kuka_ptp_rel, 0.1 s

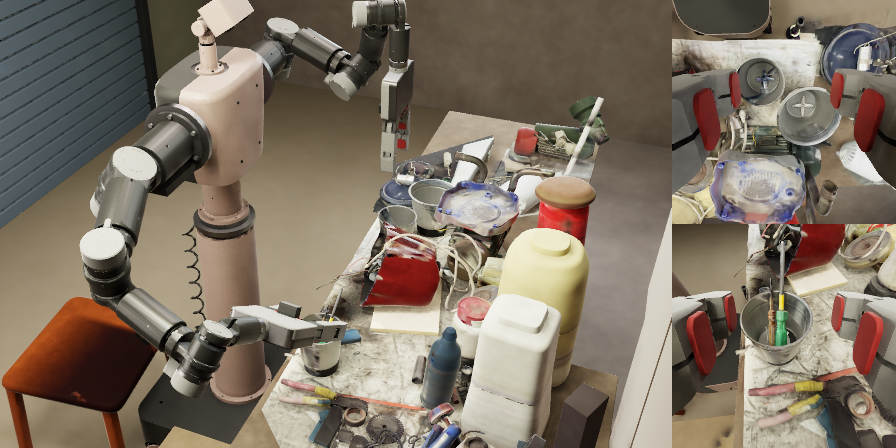R joints -31 24 25 -51 137 91 -105, 395 -330 166, 12 81 -57, 99 -15 -1, 106. L joints -165 -108 123 -76 -44 144 119, 390 278 254, -1 6 -100, 6 100 6, 100. Camera 883 -1532 1310, -29 77 -56, 94 35 0

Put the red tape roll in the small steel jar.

R: PTP_REL {A1 4.05, A2 1.75, A3 -1.49, A4 5.03, A5 -3.70, A6 0.00, A7 3.16}
L: GRIP(100.2)
